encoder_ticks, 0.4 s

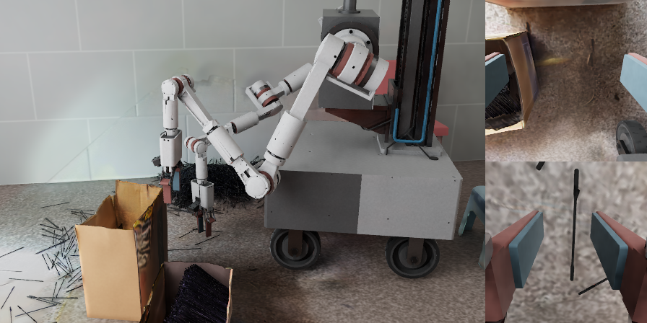R joints 149 -113 -147 -19 40 76 -10, 464 51 47, -2 0 -100, 77 -64 -2, 36. L joints -114 -86 103 -113 -13 134 -18, 481 389 330, 3 -2 -100, -3 -100 2, 78. Camera 87 1765 953, 13 -93 -34, -99 -14 0
3739,757,372,1831,2500,2918,1930,36,747,1065,3223,761,1900,3568,1838,78

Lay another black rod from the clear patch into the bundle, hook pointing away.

3710,794,363,1809,2500,2980,1920,26,747,1065,3223,761,1900,3568,1838,78
